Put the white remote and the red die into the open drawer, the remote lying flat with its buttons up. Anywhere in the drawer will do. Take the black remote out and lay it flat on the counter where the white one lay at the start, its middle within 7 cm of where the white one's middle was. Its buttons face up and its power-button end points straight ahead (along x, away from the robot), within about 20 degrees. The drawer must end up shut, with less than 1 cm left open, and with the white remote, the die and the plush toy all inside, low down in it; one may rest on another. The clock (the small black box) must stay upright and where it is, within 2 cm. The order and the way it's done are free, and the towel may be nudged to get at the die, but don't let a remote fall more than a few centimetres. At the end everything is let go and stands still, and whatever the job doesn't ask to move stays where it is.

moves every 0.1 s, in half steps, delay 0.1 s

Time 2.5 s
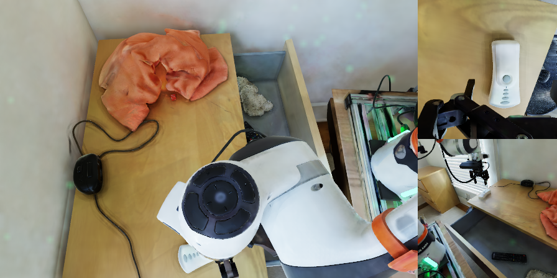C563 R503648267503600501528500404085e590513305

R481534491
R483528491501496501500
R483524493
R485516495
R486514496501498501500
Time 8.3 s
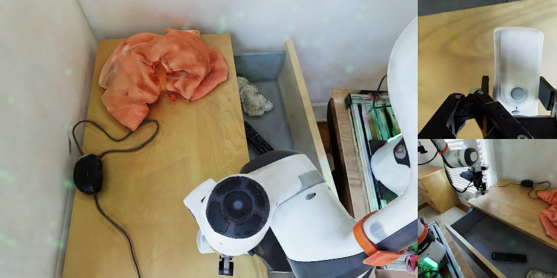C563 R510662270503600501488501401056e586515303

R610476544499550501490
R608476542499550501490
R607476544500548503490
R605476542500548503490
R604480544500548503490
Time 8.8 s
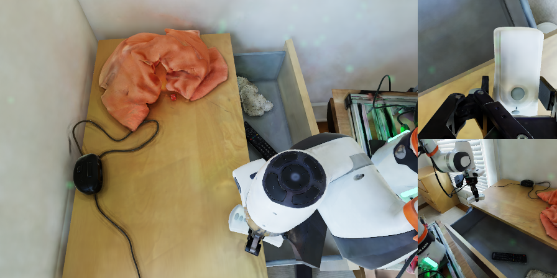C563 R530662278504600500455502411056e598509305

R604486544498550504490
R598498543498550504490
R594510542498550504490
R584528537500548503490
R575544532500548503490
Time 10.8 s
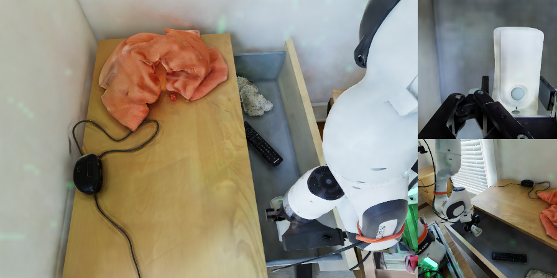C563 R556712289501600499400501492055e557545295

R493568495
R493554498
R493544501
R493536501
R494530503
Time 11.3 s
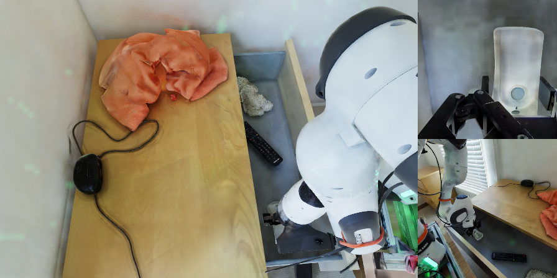C563 R556724288502600498400501494055e551558294

R494520503
R496518504
R496518504
R496518504
R496518504
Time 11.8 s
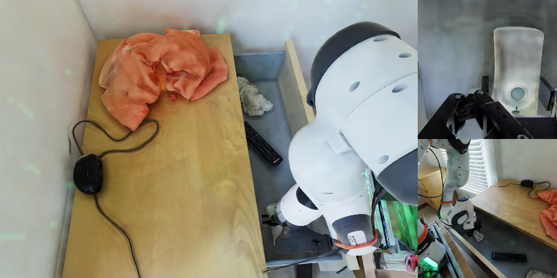C563 R556727288501600498400501494055e549562293

R496514504
R496508504
R496504504
R496502504
R496500504
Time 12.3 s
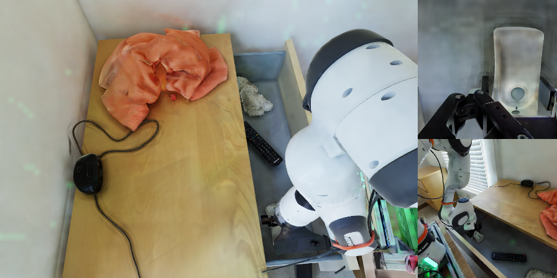C563 R555729288501600498400501494055e549565293

R497500506
R498500504
hold
hold
R502500493
R503500494
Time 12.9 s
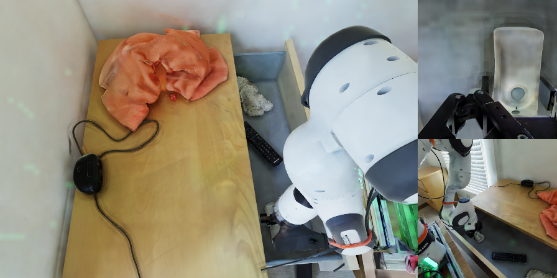C563 R555729289501600498400501494055e548565295

hold
hold
hold
hold
R499500501500500500530
R499500501500500500530
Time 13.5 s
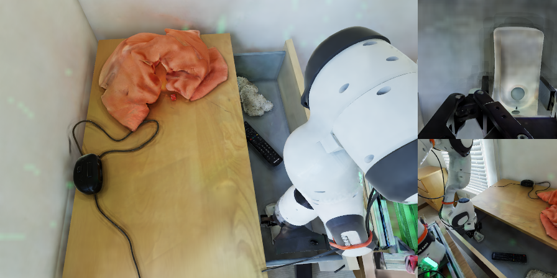C563 R555729289501600498400501494055e548565295

R499500501500500500530
R499500501500500500522
R500474503500500500513
R498448504
R500426524
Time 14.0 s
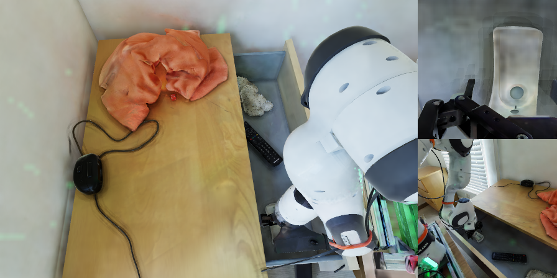C563 R555729289501600498400501494085e548564296

R502408544500496500500
R506418567500492497500
R508436584502488496500
R511456593500484494500
R514472596502484493500
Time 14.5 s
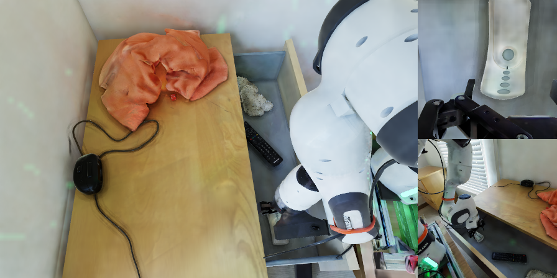C563 R553720298499600499400499491085e550555303

R514480593502482493500
R512482588500482492500
R510482585499482493500
R508482587499482493500
R504482588500484494500
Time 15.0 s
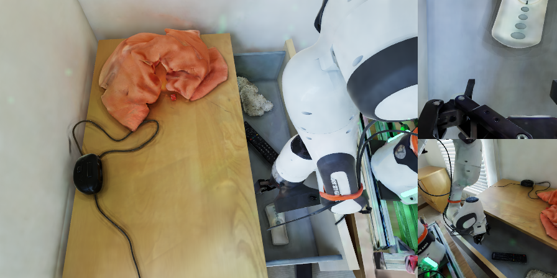C563 R554719316501600500402501481085e550554316

R501484588500484494500
R497486586500482494500
R494486586500482494500
R493488587500482494500
R491488589500482494500
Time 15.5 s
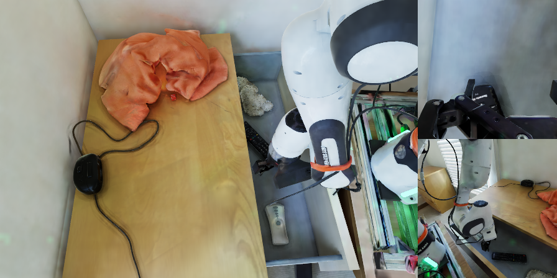C563 R553719334502600501404502472085e552553328

R490488587500482494500
R488488589500482494500
R490488584500484494500
R492488577500486494500
R493488563500488494500
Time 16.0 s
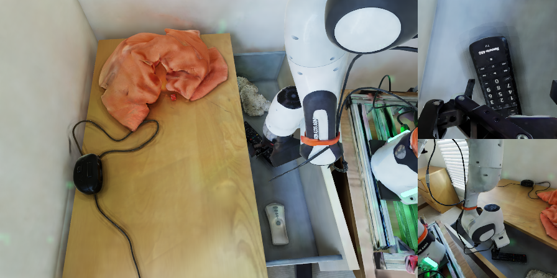C563 R551719352502600503408503462085e555552339

R496488552500488494500
R496488541500490494500
R498488534500490494500
R500488530500492494500
R502488526500492494500
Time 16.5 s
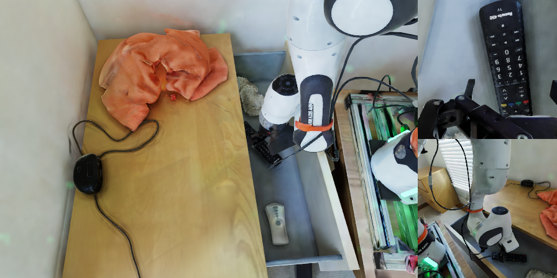C563 R549719360503600503409504458085e557552345

R503486519500494494500
R503486516500494494500
R505486517500494494500
R505486520500494494500
R505486520500496494500
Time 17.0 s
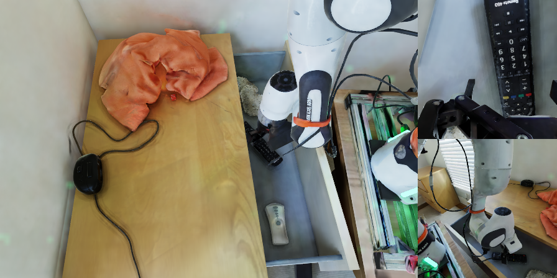C563 R549719363503600503411504456085e558552347

R505486514
R505486509
R506486503
R506486503
R506486503
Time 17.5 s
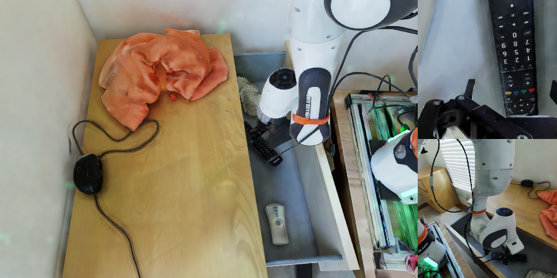C563 R549719364503600504411504455085e559552348

R504486504
R503490503
R503494500
R504498496
R503500494
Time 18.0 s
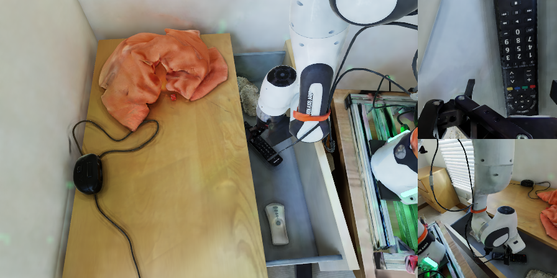C563 R549718365505600504412506453085e560550347

R503500494
R503500494
hold
hold
hold
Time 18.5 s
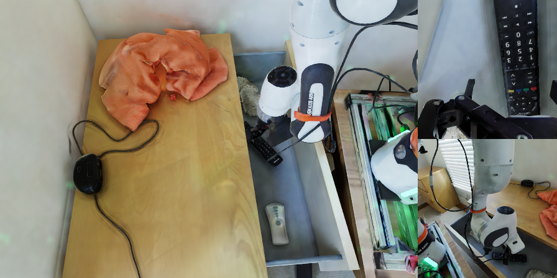C563 R550718365506600504411507454085e560550347

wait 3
R483516499500498503500
R472530499
R467536500
R473548500
R483556502
R489560502
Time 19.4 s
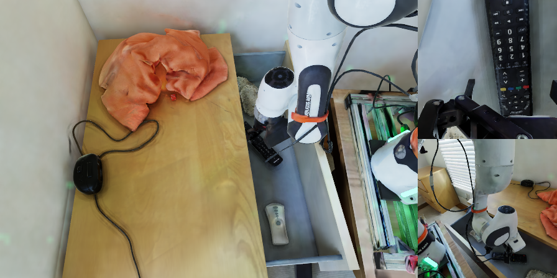C563 R547720364504600503412506453085e559552347

R490558504
R490554504
R490544504
R489542502
R489542502
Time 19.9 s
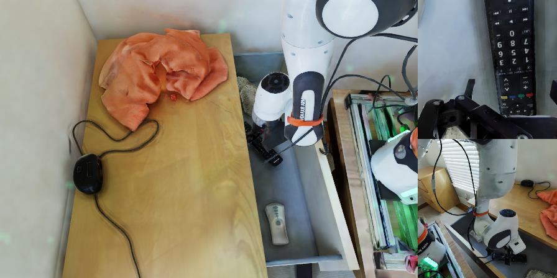C563 R547724365506600503412506453085e557556348

R490544501
R490542501
R490538501
R490532501
R490528501
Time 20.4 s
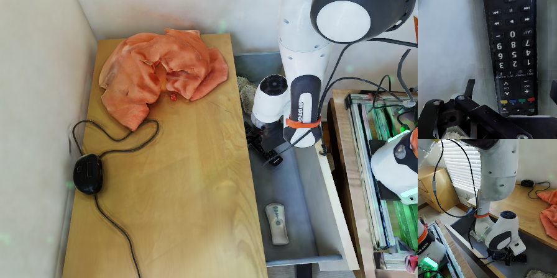C563 R546727365506600503412506453085e556558348

R491526502
R493526501
R494524500
R497518500
R499510501
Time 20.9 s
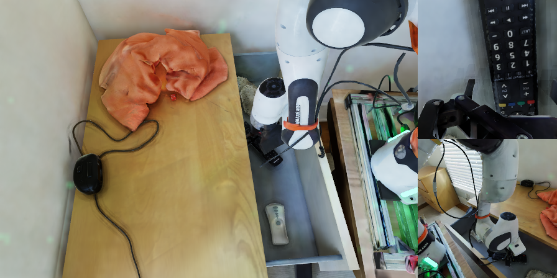C563 R546729364505600503411506454085e555561348

hold
R500496503
R500494503
R501494501
R501494501
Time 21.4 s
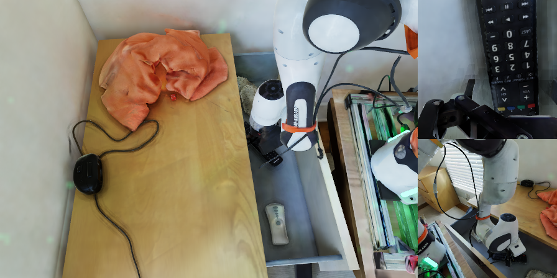C563 R545731365504600504411505454085e555563348

R501494501
R501494501
R503494500
R503494500
R503494500
R503494500
R503494500
R503494500
R504496499
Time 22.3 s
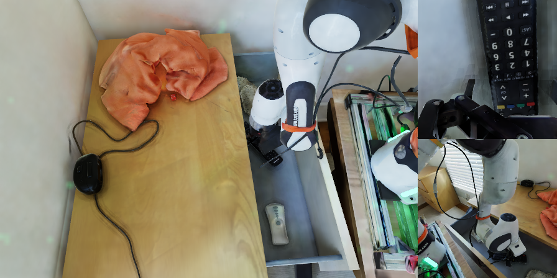C563 R545730365504600504412505453085e555563348

R503498497
R503498497
hold
hold
hold
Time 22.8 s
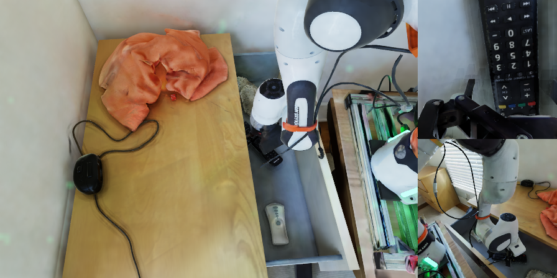C563 R545730365504600504412505454085e555562349

hold
R500502500499498499460
R500502500499498499460
R500502500499498499460
R499502499500500497460
R499502499501500499460
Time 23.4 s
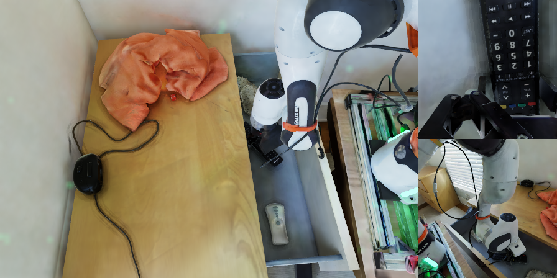C563 R546730365504600503412505453054e555562349

R497502500500500500460
R497502500500500500460
R497502500500500500460
R507476499
R516450499
R523406487500504500490
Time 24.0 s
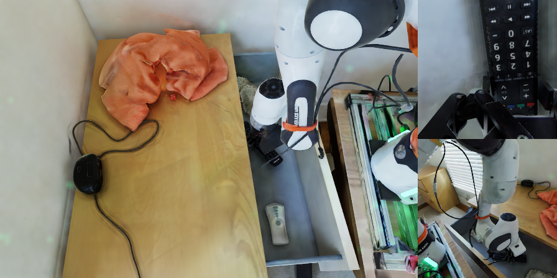C563 R546729365505600503412506453054e556560348

R530368476
R533340465501506499490
R533324456
R529362463
R528362459501506499490
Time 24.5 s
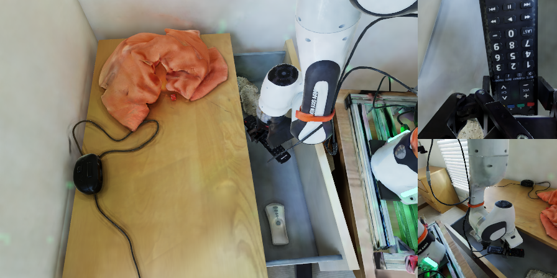C563 R548710360505600503411506454054e563542344

R528360456501508501490
R525348453501510501490
R521334446501510501490
R511330431503512503490
R501332424503512506490
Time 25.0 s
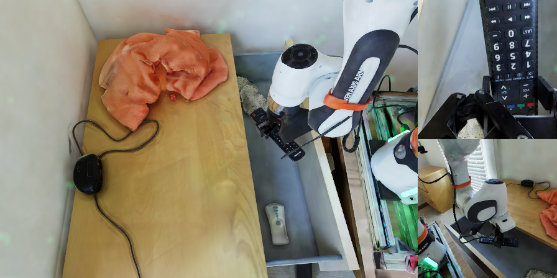C563 R552687353507600503411508456054e582520334

R490356420503506506490
R483382421503500506490
R473412422503492506490
R464434425500486506490
R454452423500482506490
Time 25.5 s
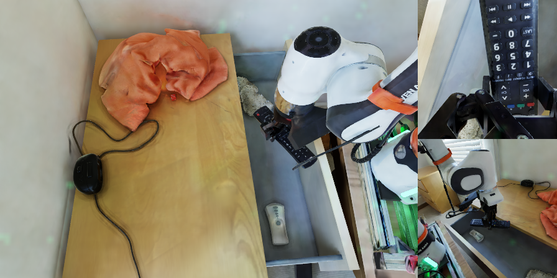C563 R549665338507600504411508454054e606506319

R447464424500480506490
R439476423500478506490
R432482424498478504490
R426486424498480504490
R422490422499480501490
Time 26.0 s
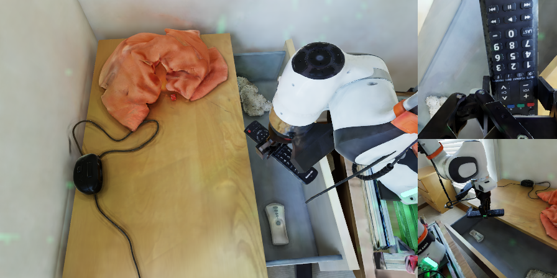C563 R542660324505600505419507441054e611505313

R419496419499480501490
R418502418497480500490
R418506418497480500490
R418508418497480500490
R418508418499480501490
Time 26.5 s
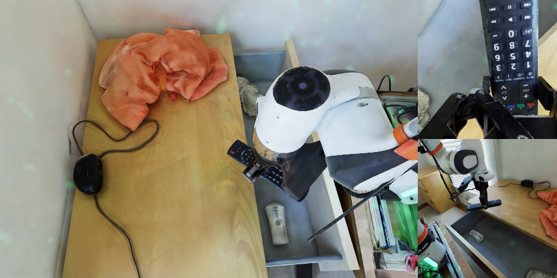C563 R531658310504600505429507430054e606506312

R416508419499478501490
R416508419499478501490
R418508418499480501490
R418508418500480500490
R416510416500478500490
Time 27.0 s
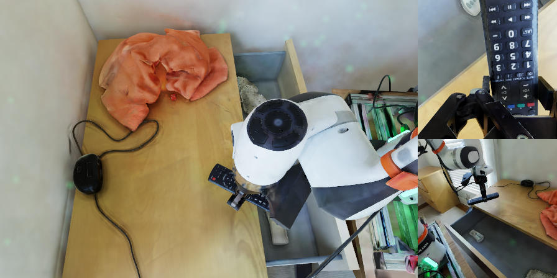C563 R520657296503600506441506419054e598509310

R418510415500478500490
R417510414499478501490
R417512414499478501490
R418512415497478500490
R418520415499478499490
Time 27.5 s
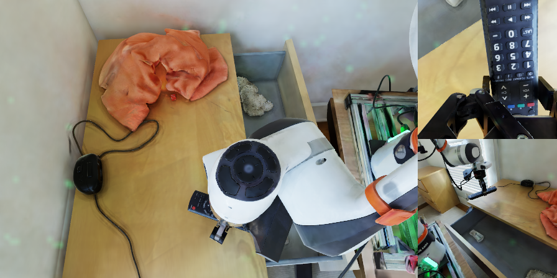C563 R509656281502600506454506411054e590512308

R418526415499476499490
R423544424499476501490
R433556434499478501490
R445560448497482500490
R455562462497486500490
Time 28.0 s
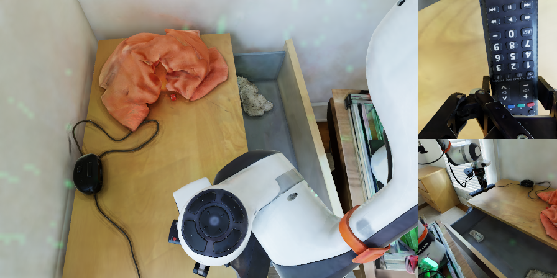C563 R500659269501600507467507406054e580518306

R460558474499488501490
R466552480499490501490
R468546483498490504490
R468540483498492504490
R470532484497494506490
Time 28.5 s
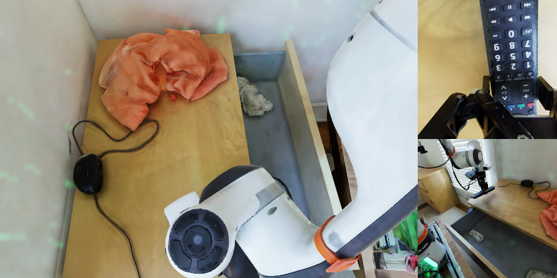C563 R498667266503600507474508404054e573523305

R472532484497496506490
R474534486497496506490
R475536487497496506490
R474536486497496506490
R474530486495498507490
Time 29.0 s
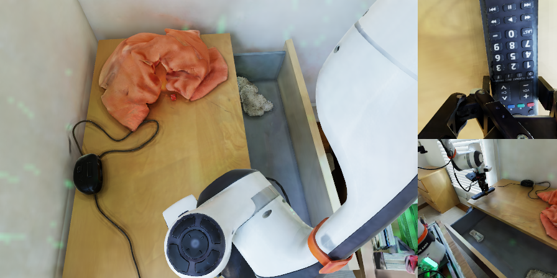C563 R498669266504600507476508403054e571525304

R474524486497498508490
R475520487498498507490
R476518489498498507490
R476518489497500506490
R479518489
